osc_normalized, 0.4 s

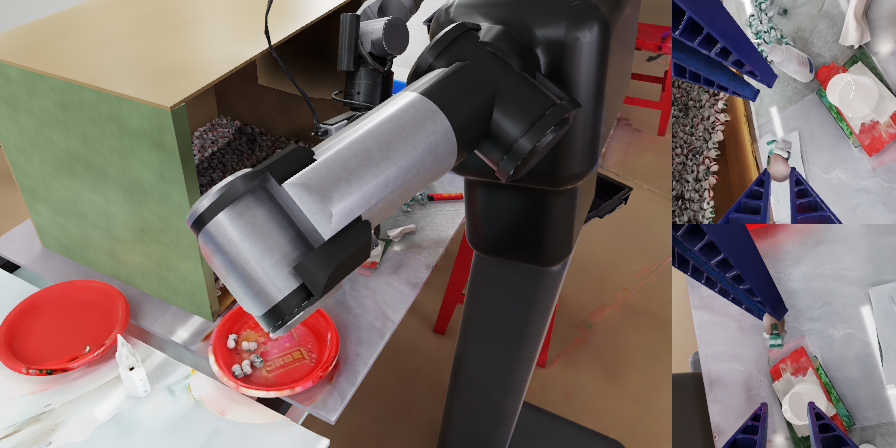R 245 -4 125, -18 53 -83, 92 -21 -33, 25. L 245 59 120, 31 -75 -59, -73 21 -65, 13. Camera -149 772 747, 39 -68 -62, -87 -50 0

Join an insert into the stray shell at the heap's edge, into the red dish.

[0.002, -0.056, 0.024, -0.007, 0.051, -0.125, 0.49, -0.018, 0.149, -0.020, -0.019, 0.079, 0.033, 1.00]
